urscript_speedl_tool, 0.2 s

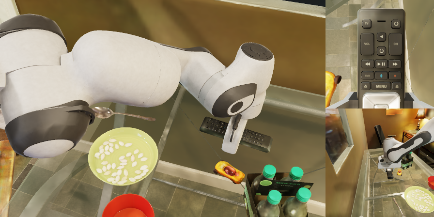R 197 749 590, -1 100 1, 39 0 92, 42. Camera 801, 0 74 67, 100 0 0

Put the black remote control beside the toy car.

speedl(in_tool([-0.019, 0.001, 0.109, 0.01, 0.01, 0.00]), a=5)
rq_move(255)
